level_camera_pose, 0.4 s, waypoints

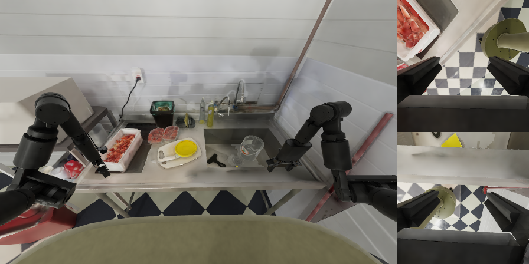R 411 566 351, 1 100 -1, 100 0 4, 78. L -431 530 323, -1 100 -6, 75 -3 -66, 78. Base. Camera 937, 1 66 75, 100 -1 0
R603642338501600499600500504078 L392633331499600494575497434078 B500500500

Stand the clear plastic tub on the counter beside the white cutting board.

B520501501
